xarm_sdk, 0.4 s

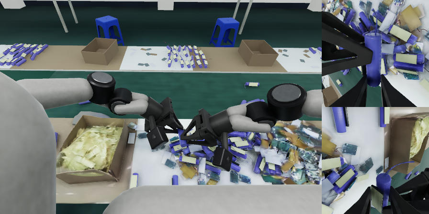R 318 -18 135, 5 73 -69, 0 69 73, 24. L 355 3 132, -6 -73 -68, -12 68 -72, 18. Base. Camera 64 59 526, 70 -1 -72, -1 -100 0
right.set_servo_cartesian([317.6, -18.3, 135.2, 133.3, 2.2, 178.0])
right.set_gripper_position(230)
left.set_servo_cartesian([355.0, 3.1, 132.1, -133.5, -7.6, -177.6])
left.set_gripper_position(169)
base.move(0.0, 0.0, 0.0)

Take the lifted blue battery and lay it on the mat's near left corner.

right.set_gripper_position(372)
left.set_servo_cartesian([355.0, 2.7, 132.4, -133.3, -7.6, -177.7])
left.set_gripper_position(120)
